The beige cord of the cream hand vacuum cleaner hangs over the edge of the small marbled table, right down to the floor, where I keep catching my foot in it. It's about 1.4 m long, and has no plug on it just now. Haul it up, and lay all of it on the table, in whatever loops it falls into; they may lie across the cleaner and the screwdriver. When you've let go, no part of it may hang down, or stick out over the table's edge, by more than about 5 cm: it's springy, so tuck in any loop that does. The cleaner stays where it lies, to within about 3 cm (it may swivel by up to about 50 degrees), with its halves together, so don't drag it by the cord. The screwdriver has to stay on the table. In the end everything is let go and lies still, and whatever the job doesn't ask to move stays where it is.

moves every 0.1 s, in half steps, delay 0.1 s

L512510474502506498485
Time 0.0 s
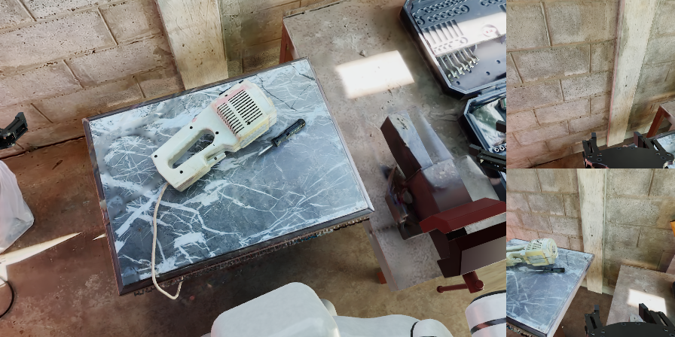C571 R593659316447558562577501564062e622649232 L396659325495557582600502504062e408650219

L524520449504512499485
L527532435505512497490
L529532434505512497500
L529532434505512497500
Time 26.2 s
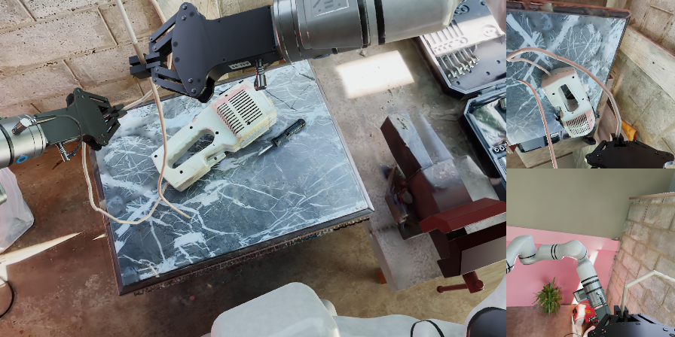C571 R472591305406533495490484598005e594592294 L450649323551566555455466583005e400605225

R549548524486516488496 L516518503496492499496
R547548524486516488496 L512516502496492499496
R547550522484516487496 L512514504494492499496
R549552522484516487496 L512514504494492501496
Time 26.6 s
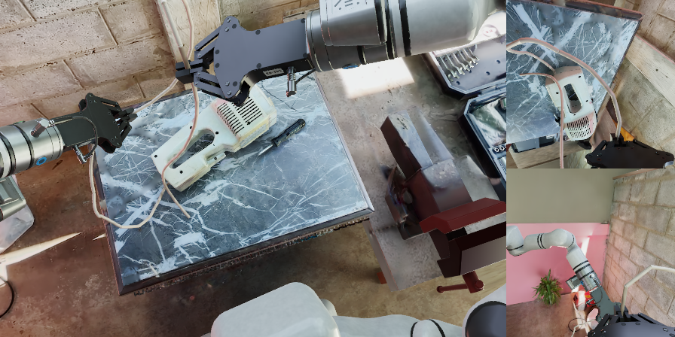C571 R480600309408540501499494600005e600592290 L453652323549567555450470581005e400605225

R547550522486516488496 L514514504496494499496
R547548522486516488496 L514514504496494499496
R547550522484516487496 L514516504494492499496
R547550522484516487496e519504485 L516514503496492499496
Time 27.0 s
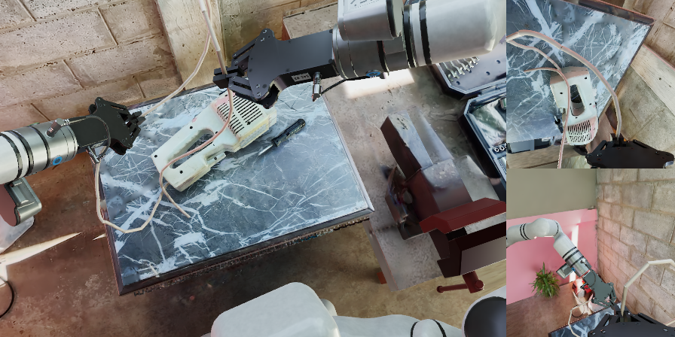C571 R490611314413549507511507599005e606591285 L456657324546570555444475579005e401604227

R547552522484516487496 L516514503496492499496
R547554522484516487496 L514516502496492499496
R547552520484516487496 L514514504496494499496
R547550520484516485496 L515516505496494499496
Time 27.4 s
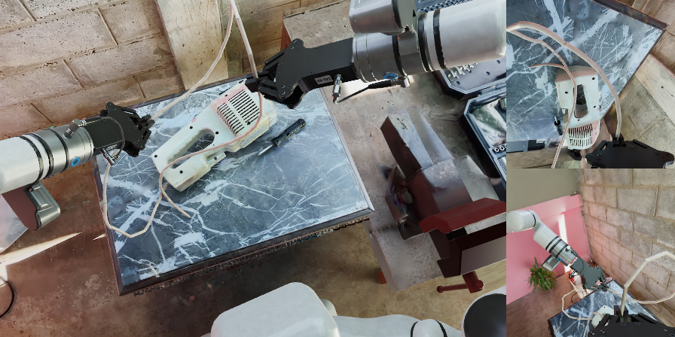C571 R498620318418556510522516596005e609591282 L458660324544571555439479576005e402603228

R547552520484516485496 L517516505494492499496
R545548521486514488496 L518514503496494499496
R545552519484516487496 L515512505496494499496
R546556517482518487496 L515516505494492499496
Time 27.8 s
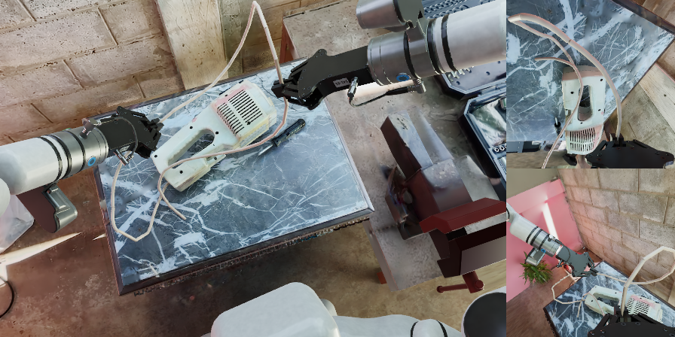C571 R509631322425566511536525590005e611591280 L461665324541574554434484573005e403602231

R540552515486514488496 L515514505496494499496
R535554510486514488496 L518514503496494499496
R534560505484518487496 L518516503494492497496
R530558501486514488496 L517514505496494499496
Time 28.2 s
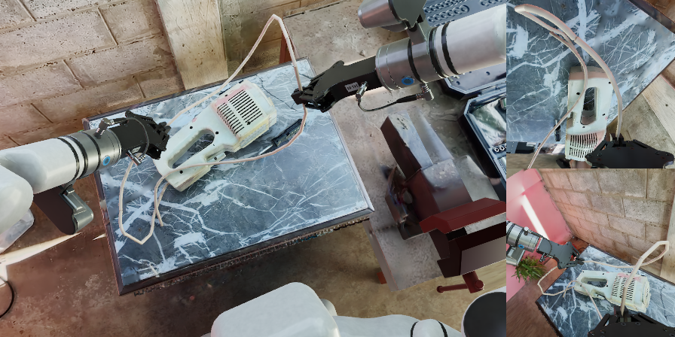C571 R515641324432572511547531583005e611591280 L463668324539576553429488570005e405602233

R527558498486514488496e501514508 L515514505496494499496
R523564494484516487496e500516512 L517514505496494499496
R522566489484512487496 L518514503496494497496
R520564489484512487496 L518514503496494497496
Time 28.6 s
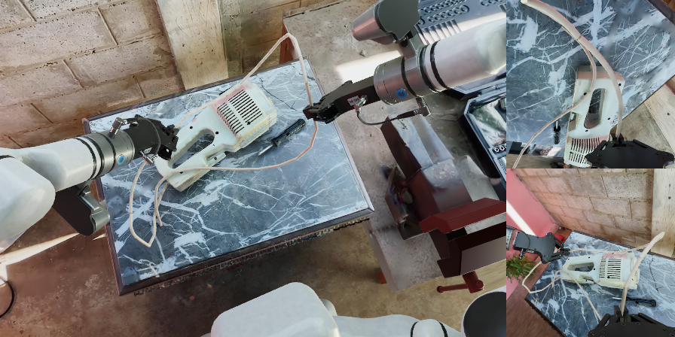C571 R522656323441580510560536571005e611593281 L466672325537577552425492565005e407601237

R516566488484514487496 L516516503494492499496
R514564486485512490496 L515514505496494499496e517484519
R514564486485512490496 L515512505496496499496e518476517
R516566486484514487496 L515508505496494499496
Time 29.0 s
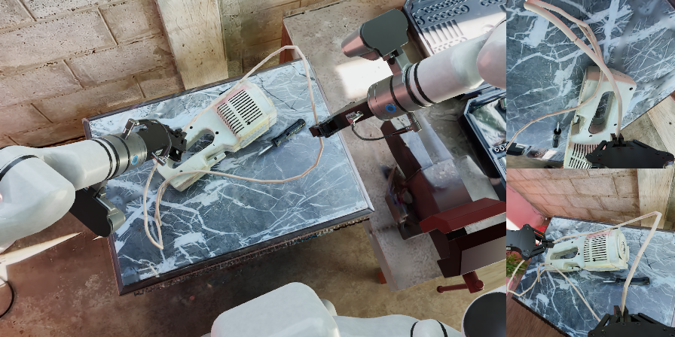C571 R525668322448585506569538561005e610595283 L469676325535579550422495562005e409599240

R516564486486512488496 L515506508498494498496
R512560488485512490496 L517498511500494498496
R512558488485512490496 L517500511498494498496e540454517
R510550489489510492496 L517496511498496500496
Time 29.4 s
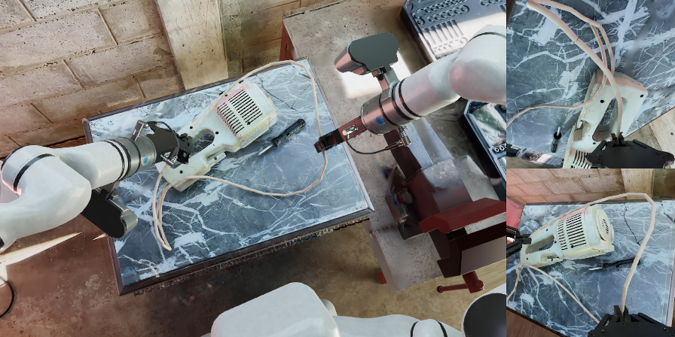C571 R529682319457591501580537548005e608598287 L471680324533581548418500557005e416590243

R507540493491508492496 L515498510500498500496
R507532493493506495496e494524513 L510500504
R505526495495504495496e496522510 L506496503
R505522495494504497496 L504496503
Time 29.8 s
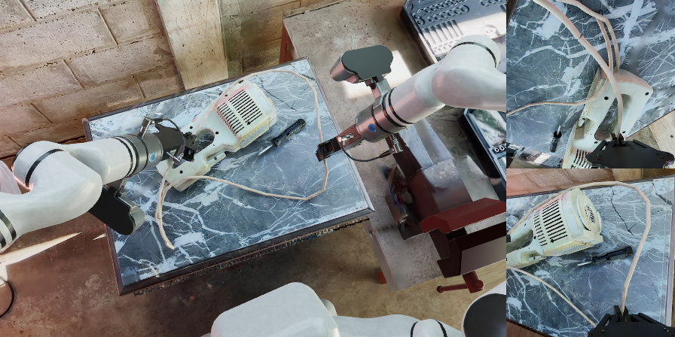C571 R531688318461592499583536542005e607601289 L472681325532581548417500556005e419587245

R505518495494504497496
R505514497496504497496
R505514497496502497496
R503512496496502497496
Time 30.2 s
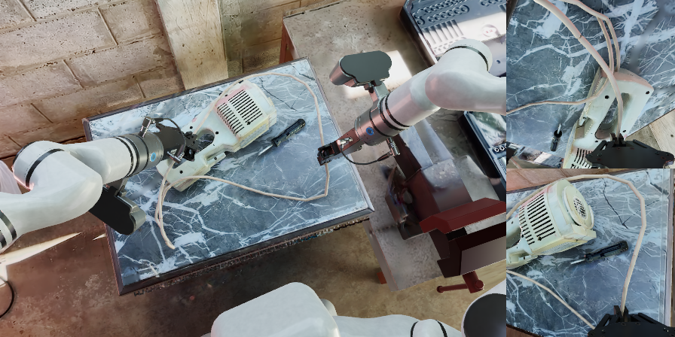C571 R532692317463593497585535538005e606603291 L472680326532581548417500556005e419587245

R501512496
R501510496496502497496
R500508498
hold
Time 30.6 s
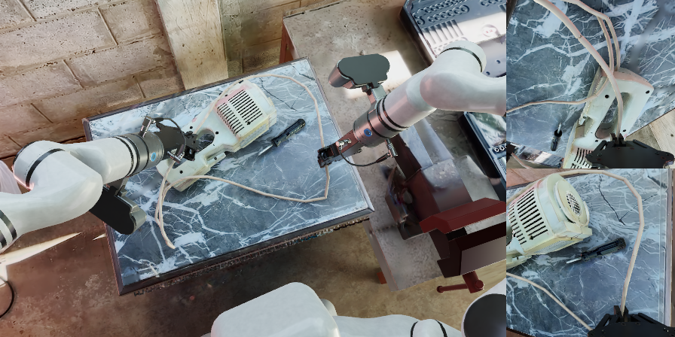C571 R532694317464593495586535536005e605604291 L472680326532581548417500556005e419587245

hold
hold
hold
R500500500500500500527 L500500500500500500527
R500500500500500500527 L500500500500500500527
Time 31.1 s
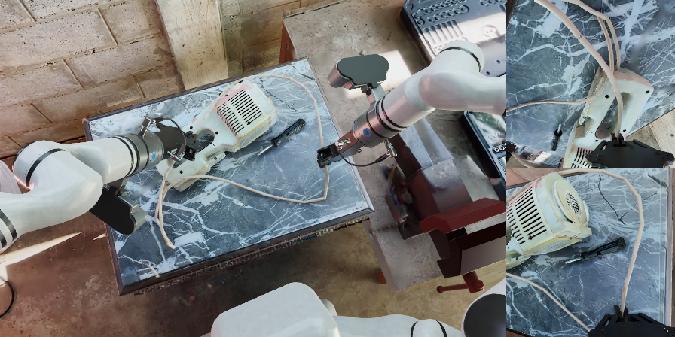C571 R532694317465593495587535536007e605604292 L472680326532581548417500556007e419587245

R500500500500500500521 L500500500500500500521
R500500500500500500505 L500500500500500500505
hold
hold
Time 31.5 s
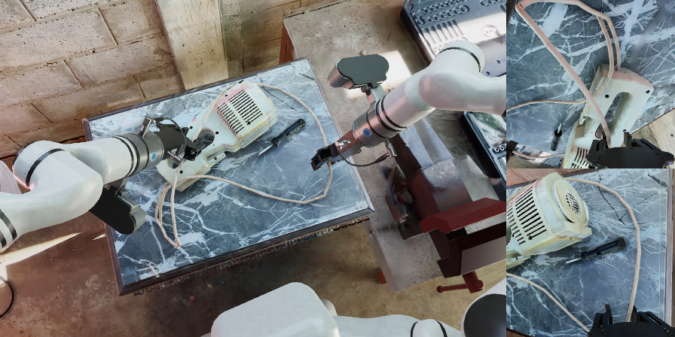C571 R532694317465593495587535536030e605604292 L472680326532581548417500556030e419587245

hold
R518456503500500500532 L485462477500500500531
R534412503500500500532 L469424454500500500531
R542390513502502500521 L454404446502496500520
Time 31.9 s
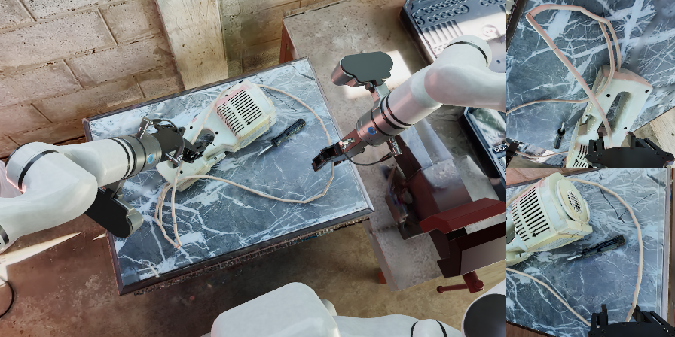C571 R534689316465593494586535536049e606602290 L472675322533581548418500557050e418585241

R545392511502502500505 L450406445
R545392511 L452404446
R543390509 L452404446
R525434506 L467444468
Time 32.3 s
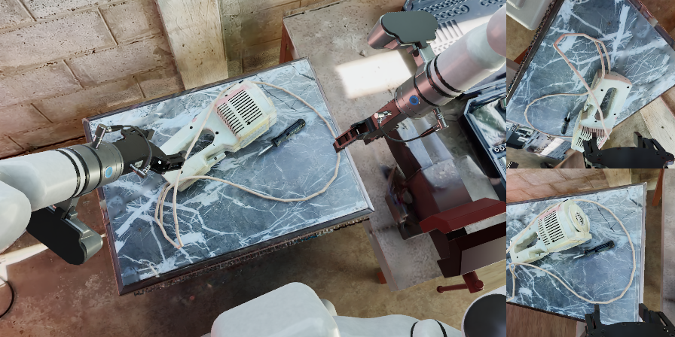C571 R543667318464593494586535536061e609592284 L464656311533581548418500557061e414577225

R507476505e502502498 L483482491
Re503510505 L496500497
L498502498
hold
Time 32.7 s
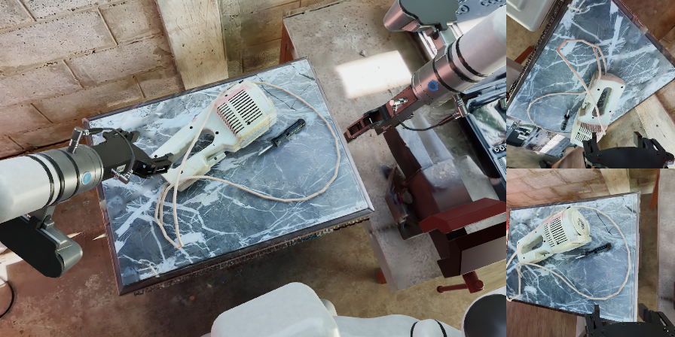C571 R545661319464593495586535536061e609591282 L461652309532581549417499556061e413575219

hold
hold
hold
hold
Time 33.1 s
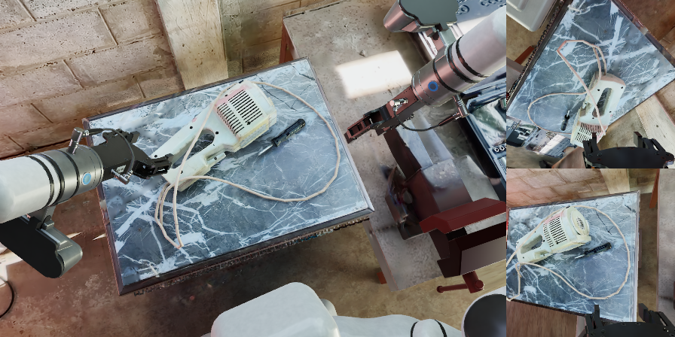C571 R545662319464593495586535536061e609591282 L461652309532581549417499556061e413575219

hold
hold
hold
hold
